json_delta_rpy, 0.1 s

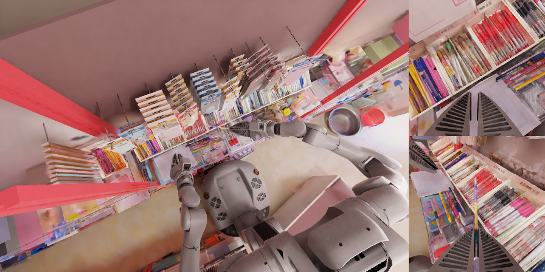R 439 -47 332, 48 62 -62, 85 -50 16, 5. L 427 287 319, 70 -3 -71, -39 -85 -35, 13. Camera 251 209 1310, 21 -10 -97, -41 -91 0

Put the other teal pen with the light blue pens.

{"right": {"position": {"x": 2.8, "y": -13.3, "z": 2.8}, "rotation": {"roll": 1.7, "pitch": -1.4, "yaw": -5.2}, "grip": 0.00}, "left": {"position": {"x": -1.6, "y": -7.1, "z": -2.4}, "rotation": {"roll": 0.2, "pitch": 2.2, "yaw": -5.4}, "grip": 0.10}}
